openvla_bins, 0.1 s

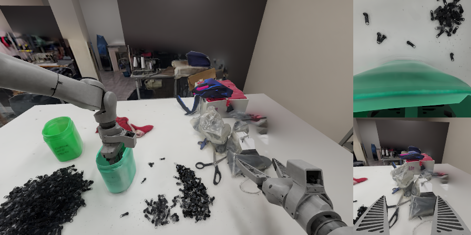R 284 158 508, -1 -22 98, 100 0 1, 119. L -257 243 649, 0 89 45, -4 45 -89, 30. Base. Camera 628, -1 -83 -55

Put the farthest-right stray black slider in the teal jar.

128 128 128 128 128 128 253 128 121 121 126 128 128 65 128 128 128
